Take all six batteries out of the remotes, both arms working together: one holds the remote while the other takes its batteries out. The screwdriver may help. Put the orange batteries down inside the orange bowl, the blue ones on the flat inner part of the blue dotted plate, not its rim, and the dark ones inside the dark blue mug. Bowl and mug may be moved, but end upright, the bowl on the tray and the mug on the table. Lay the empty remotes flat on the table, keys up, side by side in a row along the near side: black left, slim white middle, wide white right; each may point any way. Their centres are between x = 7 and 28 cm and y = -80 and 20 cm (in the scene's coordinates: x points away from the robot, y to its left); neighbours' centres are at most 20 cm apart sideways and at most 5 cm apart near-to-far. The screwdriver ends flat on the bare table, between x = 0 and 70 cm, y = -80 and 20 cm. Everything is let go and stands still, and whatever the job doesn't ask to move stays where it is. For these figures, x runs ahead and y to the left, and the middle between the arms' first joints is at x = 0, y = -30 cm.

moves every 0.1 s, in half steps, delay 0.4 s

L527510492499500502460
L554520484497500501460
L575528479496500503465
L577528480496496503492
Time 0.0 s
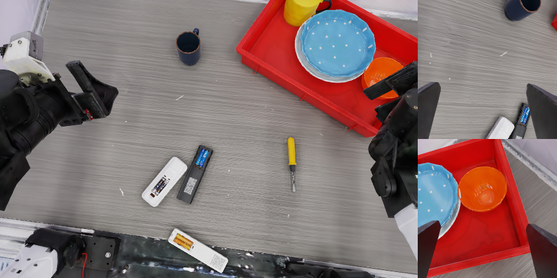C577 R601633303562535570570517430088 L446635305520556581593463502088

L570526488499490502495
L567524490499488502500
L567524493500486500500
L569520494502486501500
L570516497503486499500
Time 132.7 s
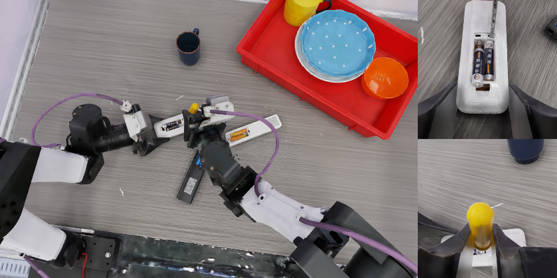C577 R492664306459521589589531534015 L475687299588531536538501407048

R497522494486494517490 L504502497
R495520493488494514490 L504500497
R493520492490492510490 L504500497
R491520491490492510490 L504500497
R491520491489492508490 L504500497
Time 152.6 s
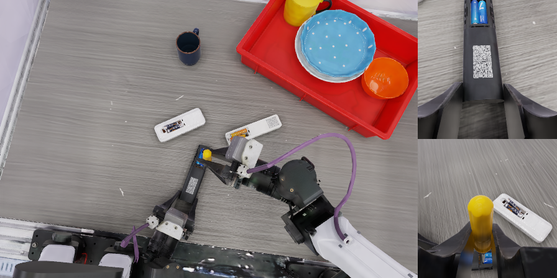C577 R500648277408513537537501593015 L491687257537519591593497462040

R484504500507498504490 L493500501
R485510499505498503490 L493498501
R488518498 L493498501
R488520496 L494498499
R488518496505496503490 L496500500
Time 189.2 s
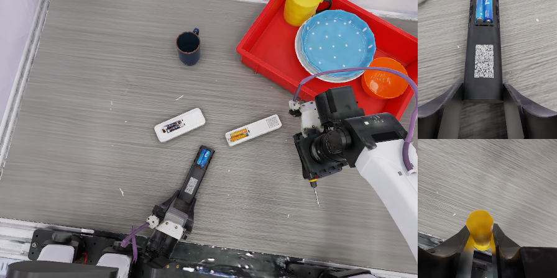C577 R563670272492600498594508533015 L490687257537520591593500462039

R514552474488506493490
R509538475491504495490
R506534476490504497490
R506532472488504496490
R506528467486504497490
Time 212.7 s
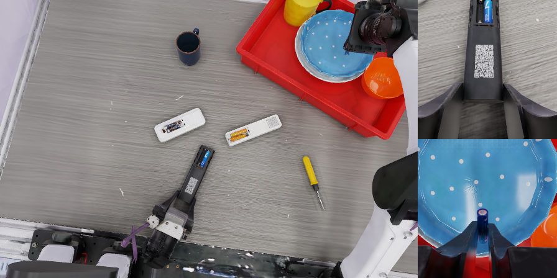C577 R589658349506583555599500489009 L490687257537520591592500462039

R517504536512494499492
R514502533511494501492
R511500531511496501492
R509500530511496501492
R510500528511496501492
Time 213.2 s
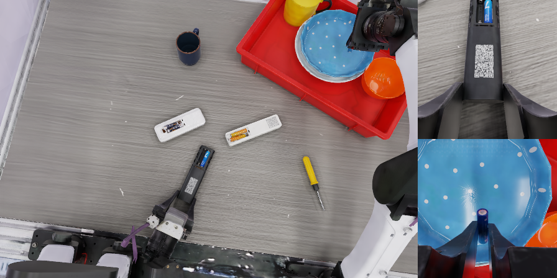C577 R591659351506582557600500490009 L490687257537520591592500462039

R510500528511496501492
R509500525509496500492
R506500519506498501492
R501498510
R498496504
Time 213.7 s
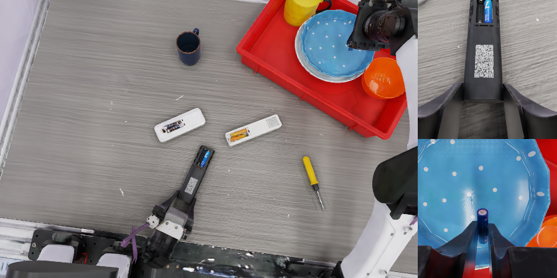C577 R591659352505581558600500491009 L490687257537520591592500462039

R498496499
R498498499
hold
hold
hold
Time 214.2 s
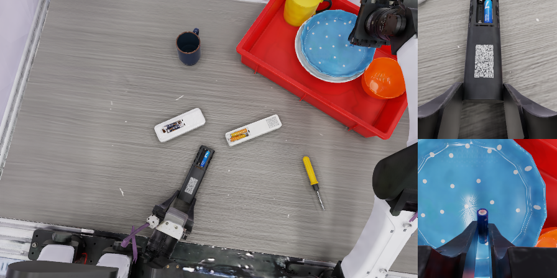C577 R593660355504579561600501492009 L490687257537520591592500462039

R497502496
R498502495
R498502495
R499502497
R500512504
R500522513
R500542513
R500560509
R501560503
R499558502
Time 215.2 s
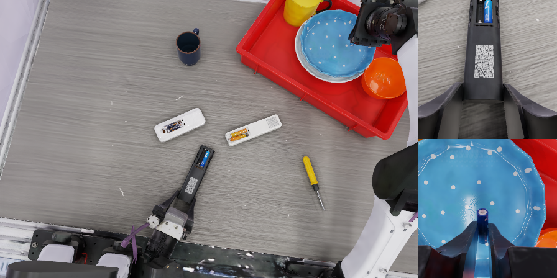C577 R593659356504579561600501493009 L490687257537520591592500462039

R501550503
R500544504
R501536503
R500530500
R500524500
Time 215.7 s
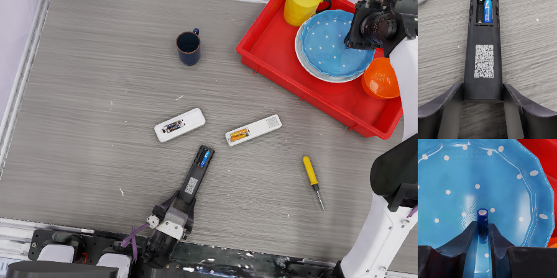C577 R593666357504580560600501492009 L490687257537520591592500462039

R501524498
R499524497497500501514
R500524496497500501511
R500522496497500501509
R498518495
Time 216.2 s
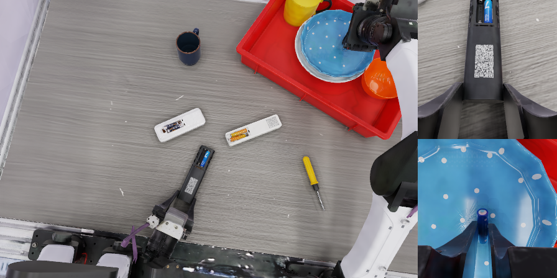C577 R593668358504579562600501492009 L490687257537520591592500462039

R498508499
hold
hold
hold
R498482499
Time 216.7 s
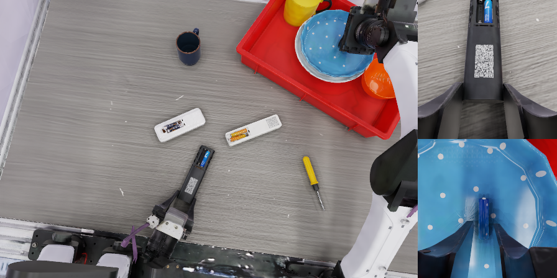C577 R593671357504579561600501492020 L490687257537520591592500462039

R498464499
R496426491498500499500
R495388484496500498500
R490390456489496499500
R485414426480494498500
R478454397470492497500
R472454383468490496516
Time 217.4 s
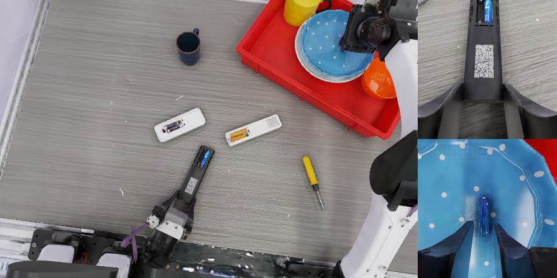C577 R593667357504579561600501492020 L490687257537520591592500462039

R469436381472488496516
R468424387478486495513
R470434388478486495500
R470454384476486494500
R471472382473486495500
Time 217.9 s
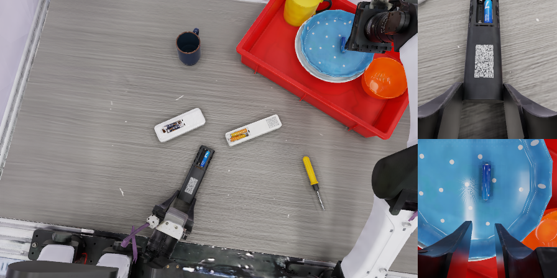C577 R591660348502586551600501494028 L490687257537520591592500462039

R471482382473486495500
R473482386473486495500
R476482389476486494500
R476482389476486494500
R475486386476486494500
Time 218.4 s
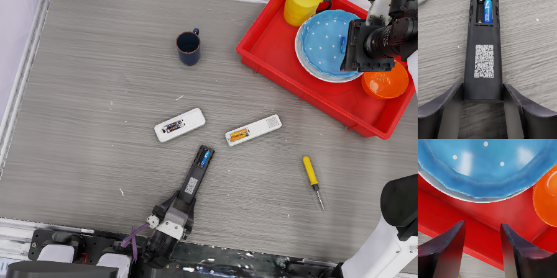C577 R586655331500592538600500501035 L490687257537520591592500462039

R476488389476488494500
R478492388476488494500
R480496389476488494500
R482500390476488494500
R483506393476488494500
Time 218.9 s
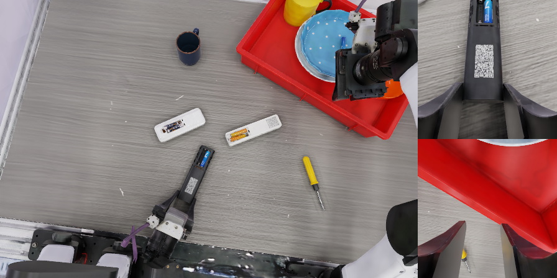C577 R581658314498597523600500509035 L490687257537520591592500462039

R484512396477488492500
R484516398477488492500
R486524404479488493500
R488528414481488492500
R489528424485488494500
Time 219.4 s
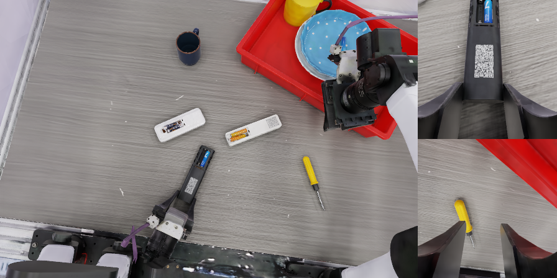C577 R576663297497600509599501514035 L490687257537520591592500462039

R494514444489490494500
R495508454494492494500
R498502462496494495500
R497502460496494495500
R496500461494494494500
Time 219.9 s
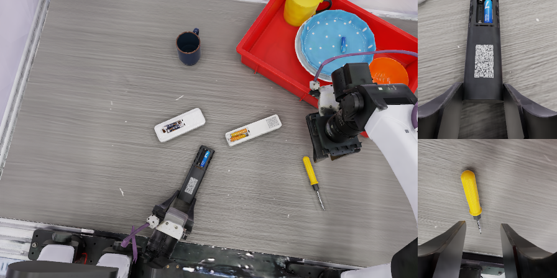C577 R572672281499600493598502520035 L490687257537520591592500462039

R498498465496494495500
R499494468496494495500
R501492469496496495500
R502490471496496495500
R500492470496496495500
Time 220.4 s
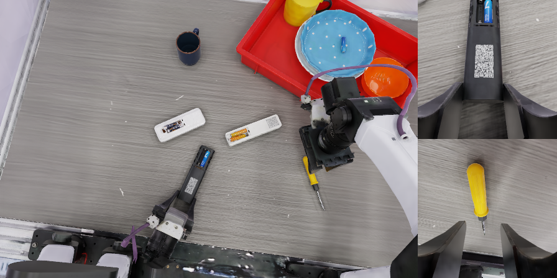C577 R571677275500599490597503523035 L490687257537520591593500462039

R502490471496496495500
R503486474496496495500
R503482481
R504480484
R504480484
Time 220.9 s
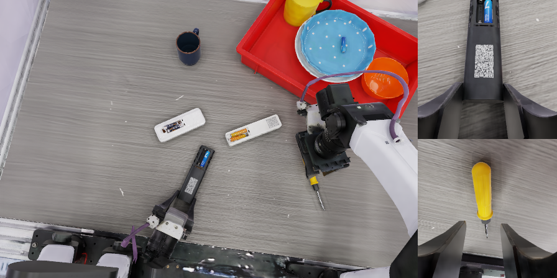C577 R570679273500599488597503524035 L490687257537520591593500462039

R505480482
R505482482
R505486482
R504494484495500497500
R502500488494500499500
R500502491
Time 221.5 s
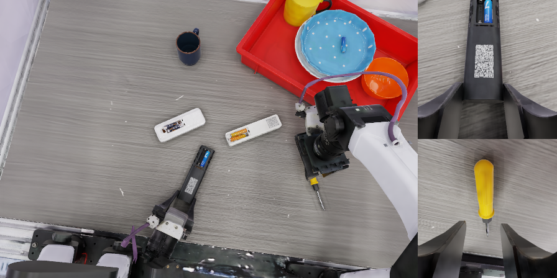C577 R570679272501599489597502525035 L490687257537520591593500462039

hold
hold
hold
hold
hold
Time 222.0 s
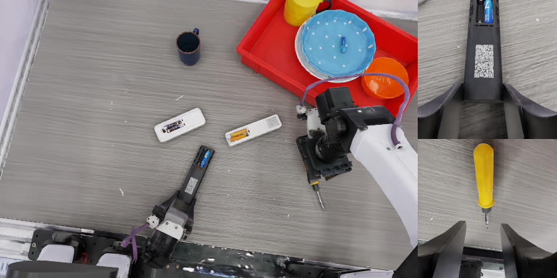C577 R570677270502599487597501525035 L490687257537520591593500462039

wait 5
R500520504500498500492
R502536505500496500492
R501538507500496500494
R500542509
R501540512
R501536512502494501500
R500534509
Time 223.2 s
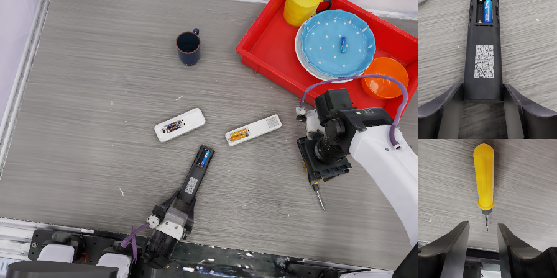C577 R570679269502599486597501526028 L490687257537520591593500462039

R500532509
R500526509
R501524507
R501524507
R500524504
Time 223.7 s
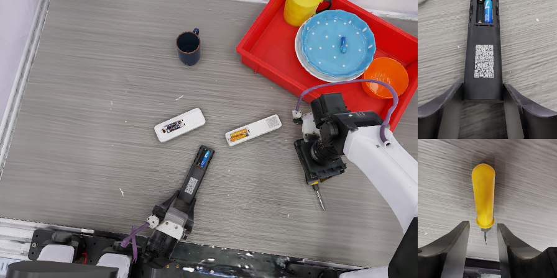C577 R570684270502599486596502527028 L490687257537520591593500462039

R500524504
R500520504
R500516504
R500512504
R501512503
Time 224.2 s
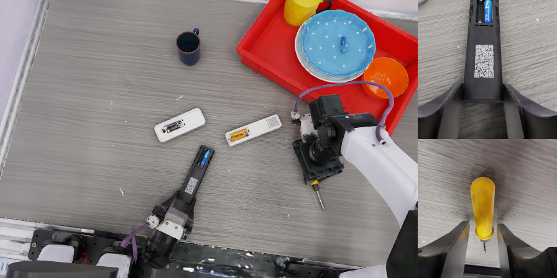C577 R570687270502599487596502527028 L490687257537520591593500462039

R500510500
R500508500
R501508498
R501508498
R501506498
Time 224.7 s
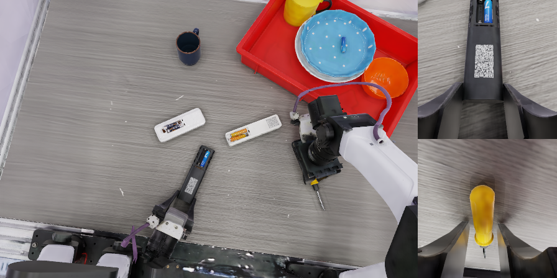C577 R570688270502599487596502528028 L490687257537520591593500462039

R501506498
R501508498
R501506498
R501508498
R501508498
R501506498
R501504503
R498500508
R498504508
R498506508
R500506509
R501506507
R499506506502502501472
R500506509502502501472
R496506507502502501481
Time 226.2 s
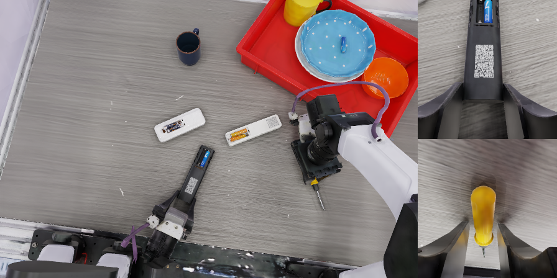C577 R570688270503599486596501529028 L490687257537520591593500462039

R496506507501502503484
R496506507501502503484
R496506507501502503484
R496506507
R496506507
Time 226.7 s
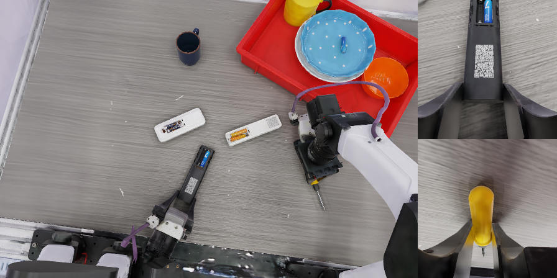C577 R571688270504599486596500529017 L490687257537520591593500462039

R496506507
R496506507
R496506507
R496506507
R496506507
R496506507
R496506507
R496506507
R496506507
R496506507
R496506507
R496506507
R496506507
R496506507
R496506507
R496502507501502503514
R496498507501502503508
R494498511502502501507
R498498517
R499502515
R499506515
R499506515504504500500
R499504515506504501500
R500504516506504501475
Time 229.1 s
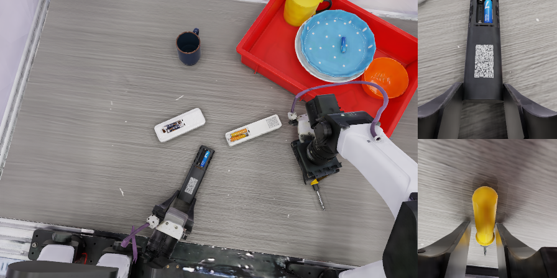C577 R570688270503599484596502529025 L490687257537520591593500462039

R500504516506504501475
R496504516505504503484
R496504516505504503484
R496504516505504503484
R496504516505504503490
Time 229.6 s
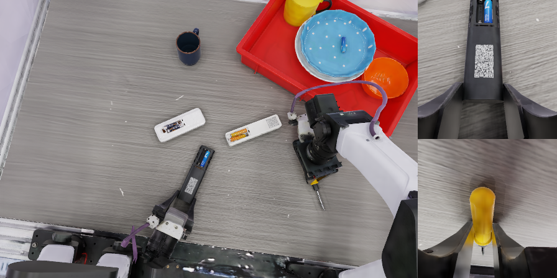C577 R570688270504599484595501530017 L490687257537520591593500462039

R496504516505504503490
R496504516505504503490
R496504516505504503490
R496504516505504503490
R496504516505504503490
R496504516505504503490
R496504516505504503490
R496504516505504503490
R496504516505504503490
R496504516505504503490
R496504516505504503490
R496504516505504503490
R496504516505504503490
R496504516505504503490
R495498513505504503514
R494494511505504503511
R494486511505504503510
R500480513506504501500
R500480513506504501500
R501480514507504499500
R500488516507504499500
R500494516507504499500
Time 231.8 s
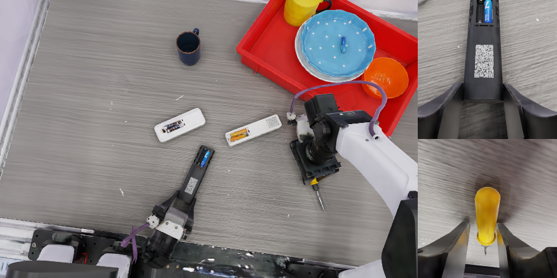C577 R569688270503599484596502530027 L490687257537520591593500462039

R500496516507504499500
R501500514507504499500
R502504513507504499500
R501504514507504499500
R501506514507502499500
R501506514507504499500
R500506513506504501500
R500506513506504501500
R500506513506504501500
R502506513507502499500
R502506513505502498500
R502506513505502498500
R501506514507504499500
R500506513506504501500
R500506513506504501500
R500506513506502501500
R502506513507502499500
R502506513505502498500
R501498514507504499500
R501490514506504501500
R501490514506502501500
R501490514506502501500
R501494514507502499500
R501500514507502499500
R501500514505502498500
R501500514507504499500
R501500514506504501500
R501500514506504501500
R501500514506502501500
R501500514507502499500
R501500514505502498500
R501500514507502499500
R501500514506504501500
R501500514506504501500
R501500514506504501500
R501500514507502499500
R501500514507502499500
R501484514505502498500
R501470514507502499500
R500462516506502501500
R500454516506504501500
R500456516507504499500
R501458512504502500500
R502472505
R504480505
R503482506
R503488506
R502494505
R502494505
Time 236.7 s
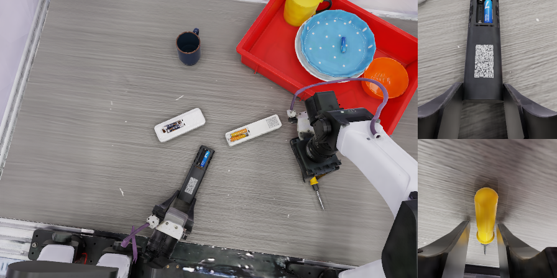C577 R569687272503599485596502530027 L490687257537520591593500462039

R504498502
R504500497
R505498496
R504500493
R504498493
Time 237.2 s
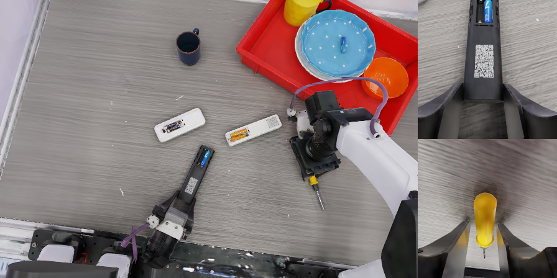C577 R569688273502599487596502530027 L490687257537520591593500462039

R504498493
R504498493
R506498494
R504498493
R504498493
R502498492
R502500492
R502500492
R502500492
R502500492
R502500492
R501498494
R502498492498502499473
R502500492498502499473
R499498493499502502482
R497498494499502502486
R498498492499502502486
R497498494499502502486
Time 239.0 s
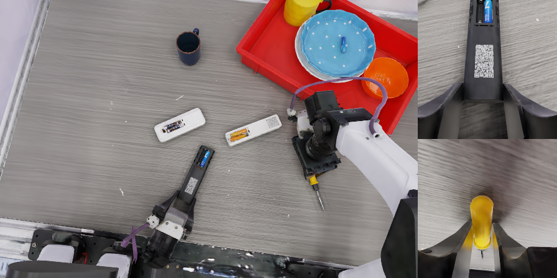C577 R570688273504599487595500530017 L490687257537520591593500462039

R497498494
R497498494
R497498494
R497498494
R498498492
R498498492
R497498494
R497498494
R497498494
R497500494
R497500494
R497498494
R498498492
R498478492
R498456492
R488438496500500504490
R480420498503498506490
R459414509518492517490
R441414521533488527490
R422422522541482534490
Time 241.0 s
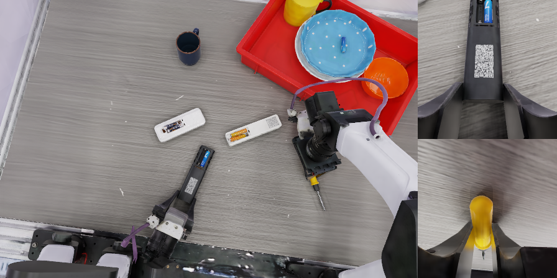C577 R570688272504599486595500530015 L490687257537520591593500462039

R414436517541478538490
R409448517541476538490
R408452523542474541490
R405450528546474541490
R403444532548474542490
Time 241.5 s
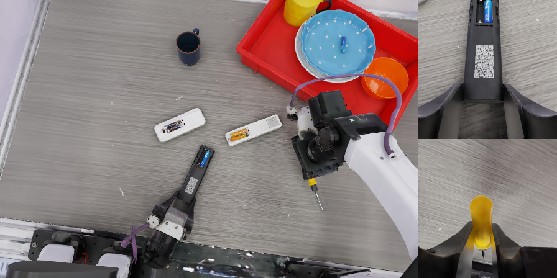C577 R564678272495600497594505534015 L490687257537520591593500462039

R401440535550474543490
R400438534549472544490
R399438536550472545490
R400434534550472545490
R397430535552472546490
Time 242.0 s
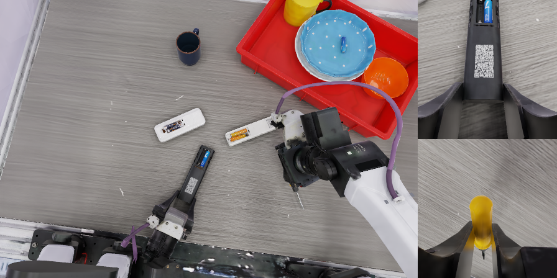C577 R550673271476596514587515548015 L490687257537520591593500462039

R396424537554474547490
R393422538556474548490
R393418538556474548490
R391414537556474548490
R391408537557474551490
